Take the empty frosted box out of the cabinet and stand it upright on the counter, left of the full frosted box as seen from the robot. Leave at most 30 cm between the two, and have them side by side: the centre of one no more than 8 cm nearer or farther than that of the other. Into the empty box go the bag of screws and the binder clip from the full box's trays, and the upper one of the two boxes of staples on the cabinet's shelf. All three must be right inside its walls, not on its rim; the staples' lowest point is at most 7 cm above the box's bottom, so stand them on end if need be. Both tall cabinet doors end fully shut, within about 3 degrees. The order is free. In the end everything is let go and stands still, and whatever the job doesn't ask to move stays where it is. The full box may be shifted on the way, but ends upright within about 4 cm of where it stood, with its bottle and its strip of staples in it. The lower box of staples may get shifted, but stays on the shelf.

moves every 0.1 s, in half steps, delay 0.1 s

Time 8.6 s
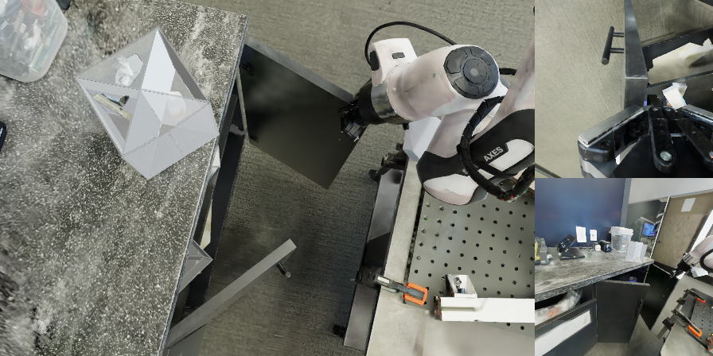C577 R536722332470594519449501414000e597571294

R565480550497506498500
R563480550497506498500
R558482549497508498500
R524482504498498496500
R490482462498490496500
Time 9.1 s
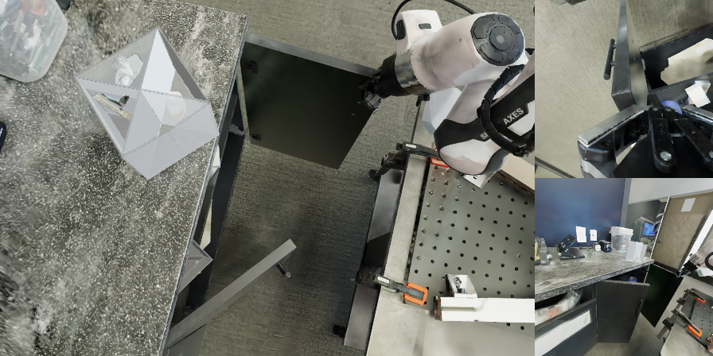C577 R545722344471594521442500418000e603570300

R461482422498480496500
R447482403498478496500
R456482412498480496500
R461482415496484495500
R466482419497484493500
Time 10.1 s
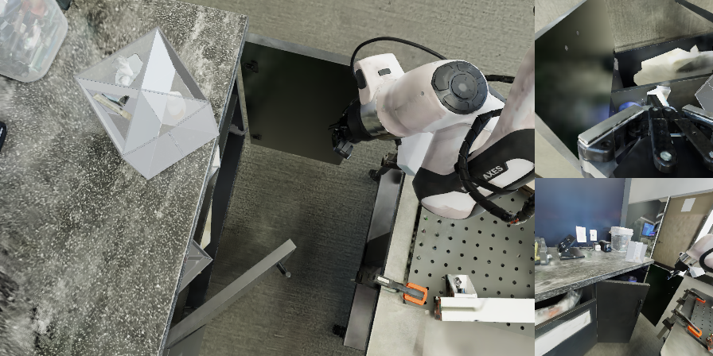C577 R529722321469594515457500410000e595570289

R460484424499484494500
R465486430499486494500
R462486428498486496500
R460488427499486494500
R466488436499486494500
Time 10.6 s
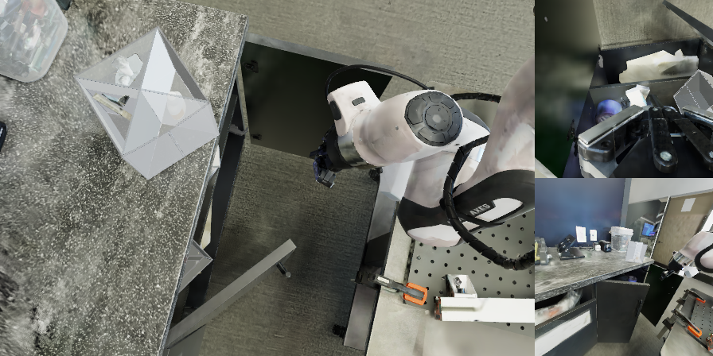C577 R521721309469594512465500406000e592570283

R462490431499486494500
R459492429499486497500
R465494438499488497500
R461498432499486494500
R459502429499486494500
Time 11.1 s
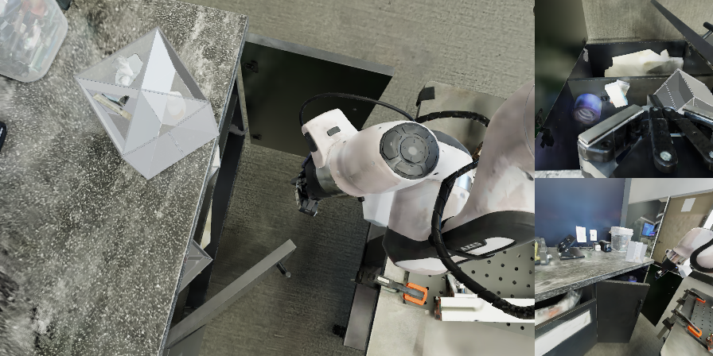C577 R511720295468594509474500403000e589570276

R462502438499488494500
R459504433501488496500
R458504430501486496500
R462504438501488496500
R469504435501488496500
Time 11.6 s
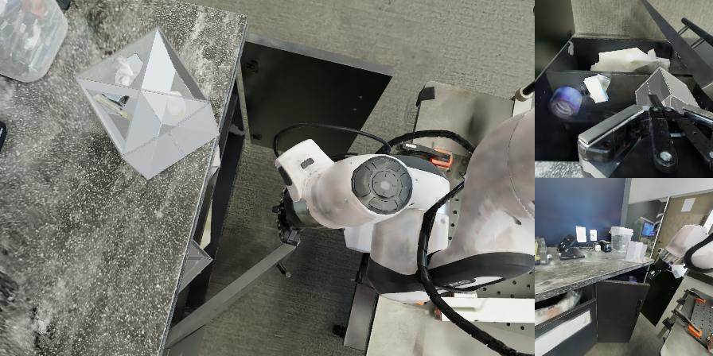C577 R503719282468595506482500402000e586571270

R475504434501488496500
R497504437501490496500
R516504441499490497500
R536504444501490496500
R547502445501490496500
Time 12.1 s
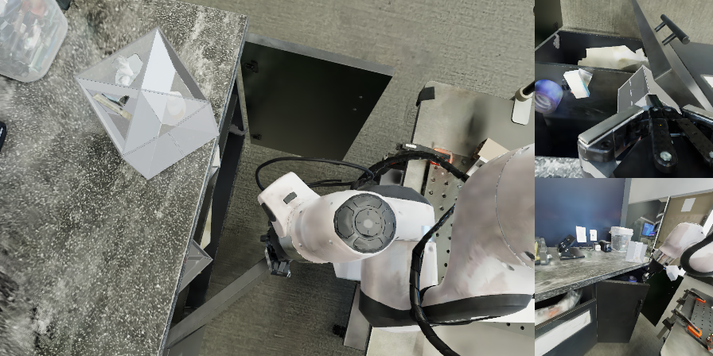C577 R498720270468595504489500401000e585572264

R559498434499490497500
R568496418499488497500
R566492424498488496500
R570488419498488496500
R568484418498486496500
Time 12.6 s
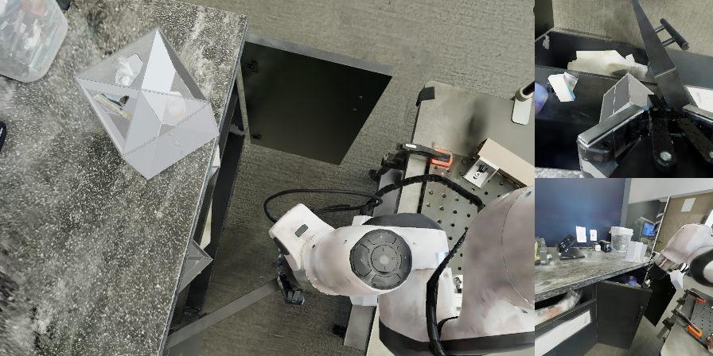C577 R504722258469595502496501400000e585572258

R563480429499488497500
R560480427499486497500
R556480432499488497500
R550482437499488497500
R546482447499490497500
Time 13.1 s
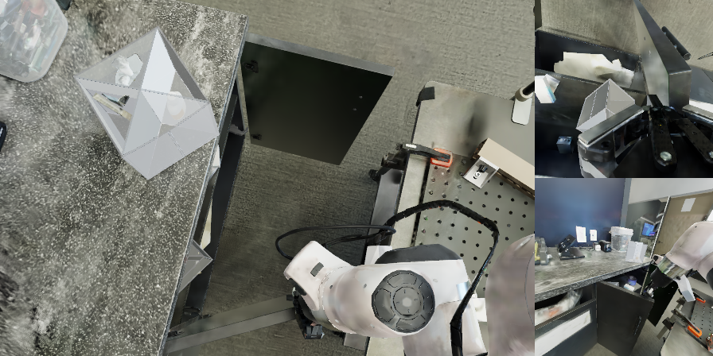C577 R510722245470595499503500400000e587571252

R540482467499494497500
R535482473499494497500
R534482479
R532482478501496498500
R532482478501496498500
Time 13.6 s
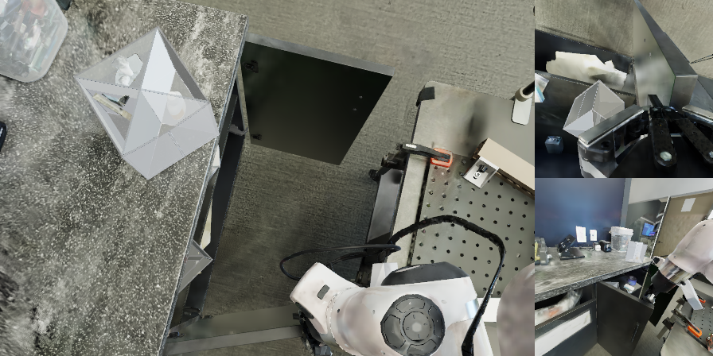C577 R513722237470595498508500400000e589570248

R533482476499494497500
R533482476
R534484479
R531484483
R532484485
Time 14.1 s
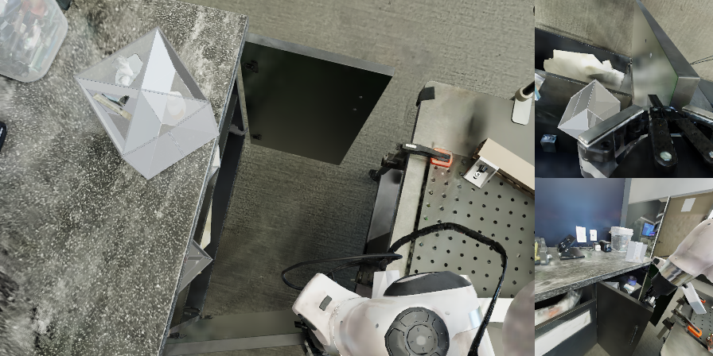C577 R513722234470595498510501400000e589570245

R531482490
R529482493
R528482498
R528482498
R526484498
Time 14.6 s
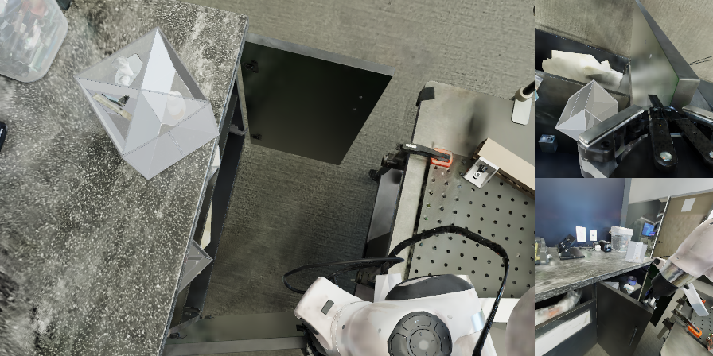C577 R514722233470595498510501401000e590570245

R519488496
R511492498
R504498498
R498502496
R497506498
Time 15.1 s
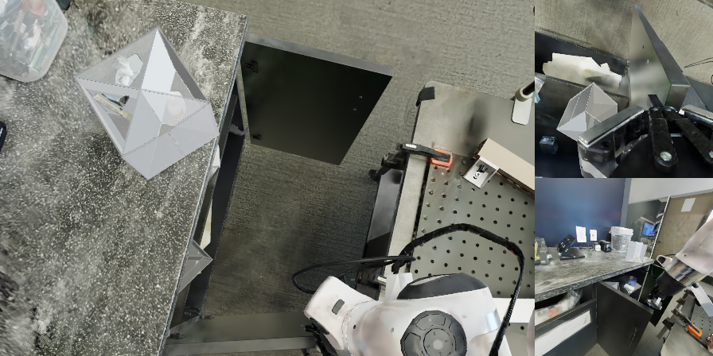C577 R518719233471596497510500401000e593567246

R494506498
R496506499
R494506501
R494506501
R494506501
R494506501
R494506501
R494506501
R494506501
R493504500
R494502501
hold
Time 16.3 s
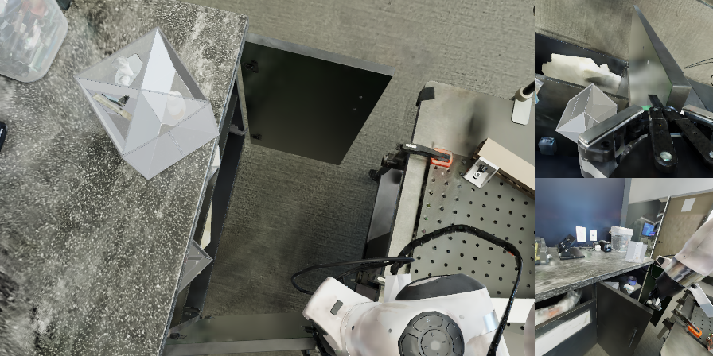C577 R518720232472596497510500401000e592567246

hold
hold
hold
hold
R484512520500500507514
R465524541499502512500
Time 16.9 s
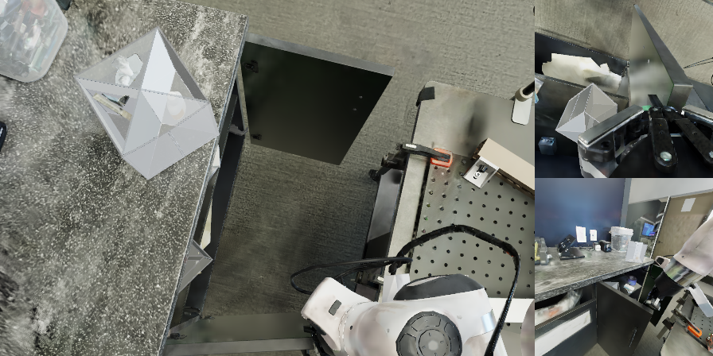C577 R517720232471596497510500401000e591568246

R449538557499504516509
R441550566500506517500
R444550557500504514500
R440552549500502514506
R435550545499502516506
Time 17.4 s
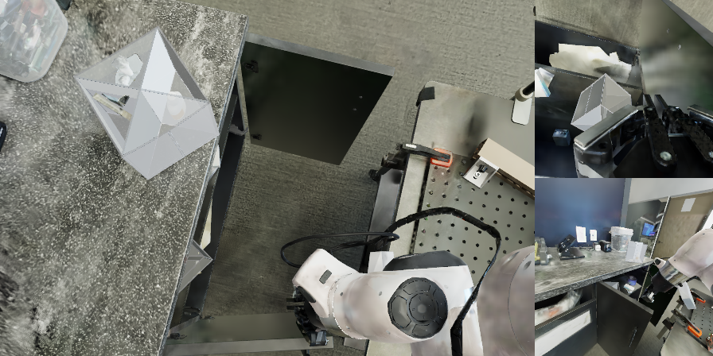C577 R509726243463593499505501400010e583575249

R440542539499500516506
R434544540499500516500
R432546539500500514500
R436542534500500514500
R429544529500498514500
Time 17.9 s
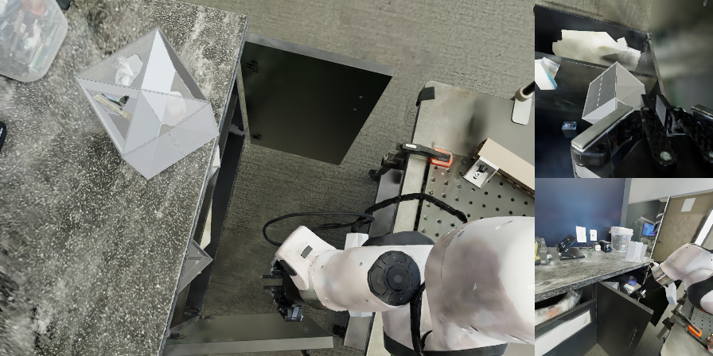C577 R498733253455589500502500400016e574586254

R425546529500498514500
R430544525498498513500
R425546524498498513500
R421548524500496514500
R426542520500496514500
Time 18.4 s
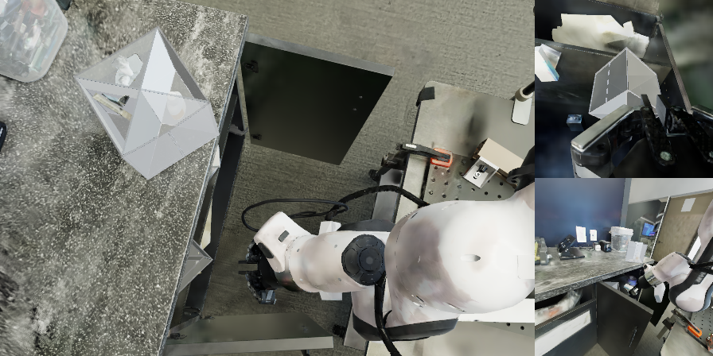C577 R486741259449586500499500400016e567597258

R425542517501496513500
R431540513501496513500
R434536511499496512500
R444532508500494510500
R462522503500494507500
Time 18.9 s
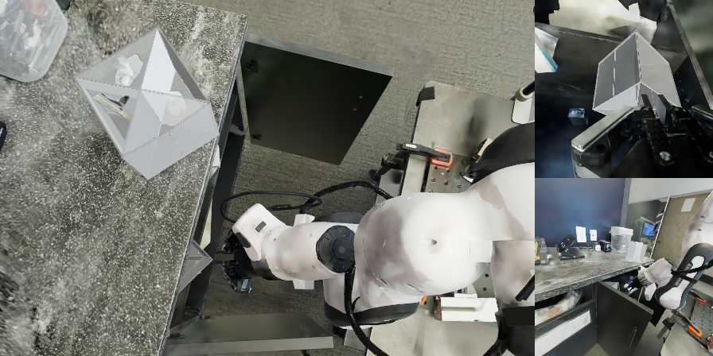C577 R474748264443582501498500400016e563609261

R467518502500494507500
R474514499501494506500
R475512498501494506500
R477512499501494506500
R479514498501494506500
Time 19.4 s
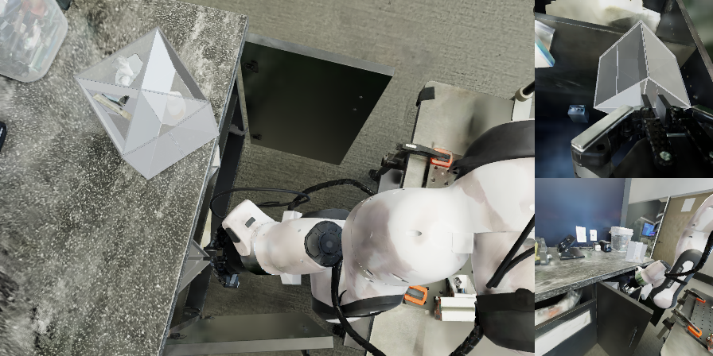C577 R469750266441581501498500400016e561615263

R479514498499494504500
R479514498499494504500
R483512496501494503500
R489510495501494503500
R494506491502494501500
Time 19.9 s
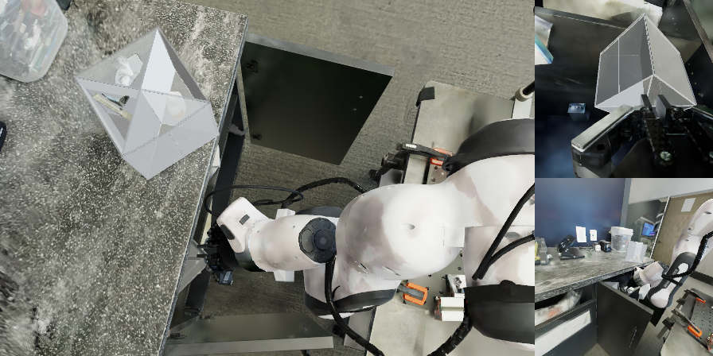C577 R465752267439579501498499400016e561618264

R497504491502494501500
R500504490
R500504490
R501504491
R501502496
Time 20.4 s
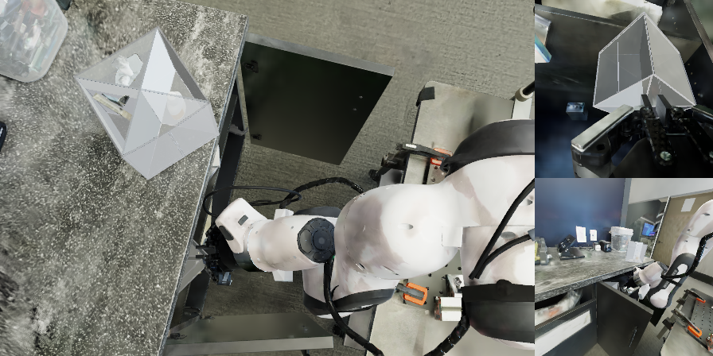C577 R465753267439579500499500400016e561619264

hold
hold
hold
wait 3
R488510499499500504500
R474522499500500510500
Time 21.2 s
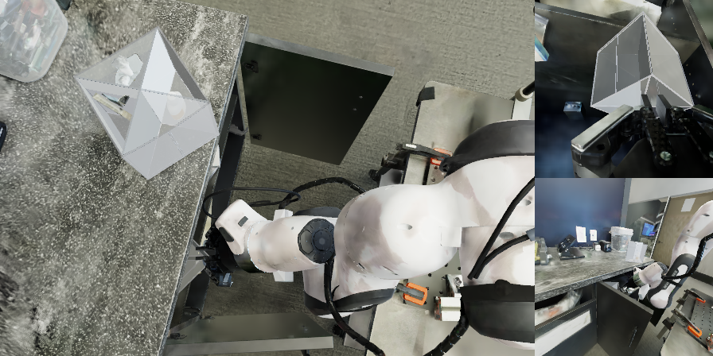C577 R464753266439579500500500400016e560621264

R462532498500500514500
R453540497500500517500
R451544498500500517500
R450542499502502516500
R451538501501502513500
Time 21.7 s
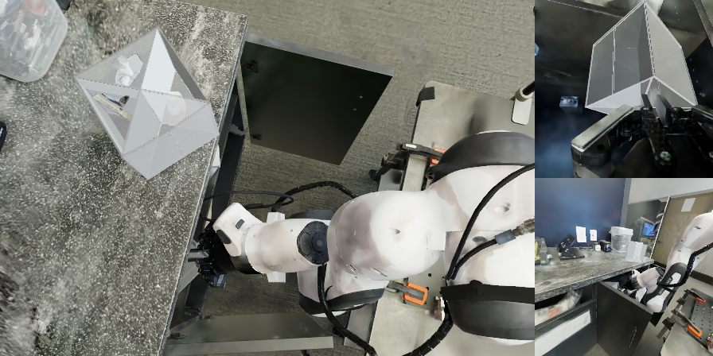C577 R459758265433574499502500400016e560630264

R454532503500502510500
R466520504500504507500
R469516506499504504500
R474516506
R476516508
